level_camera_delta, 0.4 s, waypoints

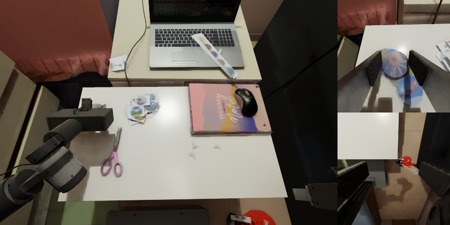R 374 457 -10, -1 100 0, 100 1 1, 86. L -249 567 269, -3 75 66, 100 1 4, 44. Camera 599, 2 91 41, 100 -2 0

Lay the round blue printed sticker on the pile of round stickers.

R499501500500500500500 L497501499501499500494
